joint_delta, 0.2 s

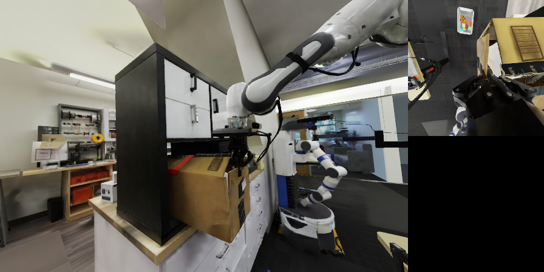R joints -16 4 19 -120 -3 128 97, 572 25 242, 6 -2 -100, 100 -4 6, 8. Camera 380 524 370, 57 -82 5, -82 -57 -5

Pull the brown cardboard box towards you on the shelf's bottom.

R497485502487515511495492
